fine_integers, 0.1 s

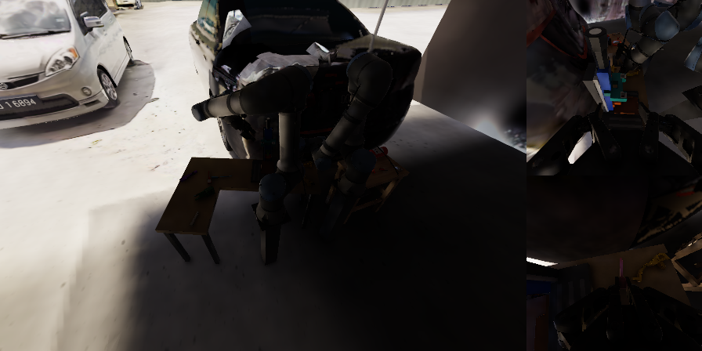R 333 -65 570, 41 -27 -87, -56 -83 -1, 14. L 427 190 786, -22 -68 -70, -95 32 -1, 72. Camera -509 482 1448, 66 -24 -71, -35 -94 0
33325,-6466,56998,27764,-8593,7397,1434,42740,19015,78634,14125,-19780,6033,7178

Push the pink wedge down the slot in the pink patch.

33479,-4804,58300,28298,-11326,5997,0,42736,19002,78633,14135,-19785,6045,7192
